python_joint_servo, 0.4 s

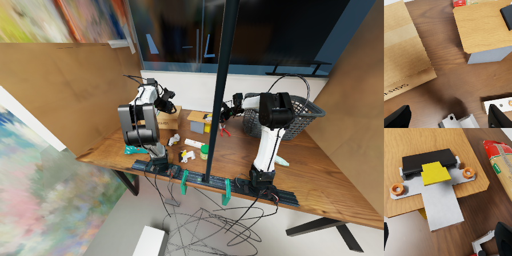R joints 15 109 79 -22 -36 -39, 435 -33 160, 34 68 -65, 91 -40 5, 98. L joints 22 65 64 -53 28 32, 294 287 259, 66 -23 -71, -33 -94 0, 70. Camera -296 9 621, 76 17 -63, 22 -98 0
right.servo_j([0.255, 1.896, 1.376, -0.386, -0.627, -0.682])
right.gripper.move(0.098)
left.servo_j([0.390, 1.136, 1.111, -0.923, 0.490, 0.553])
left.gripper.move(0.070)

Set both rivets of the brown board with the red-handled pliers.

right.servo_j([0.259, 1.721, 1.060, -0.194, -0.395, -0.391])
